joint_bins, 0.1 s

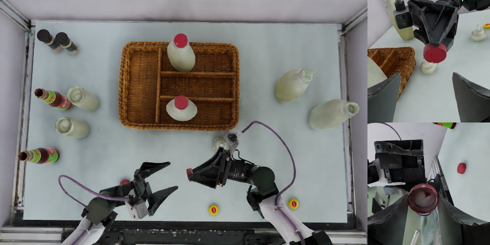R joints 24 95 27 68 -55 74, 245 -29 164, 21 98 -1, 27 -6 -96, 37. L joints -30 83 14 77 43 11, 233 40 171, 28 -95 12, -91 -30 -28, 69. Camera 302 1 1008, 11 0 -99, 1 -100 0

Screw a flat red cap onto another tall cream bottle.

128 127 128 126 128 127 77 127 129 128 129 128 129 209
